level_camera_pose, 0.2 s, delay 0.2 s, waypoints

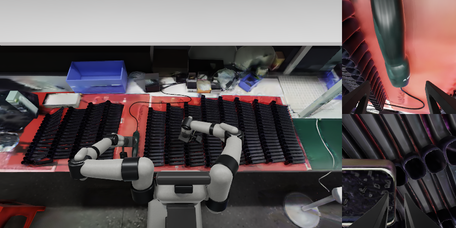R 102 1202 498, -1 100 0, -42 0 -91, 19. L -269 1188 469, 21 93 31, -98 19 9, 67. Camera 1289, 1 86 50, 100 -1 0
R525801374499600500458500409019 L433797367521593531402519509067

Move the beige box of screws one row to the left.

R525802375499600500458500409000 L433797367521593531402519509068
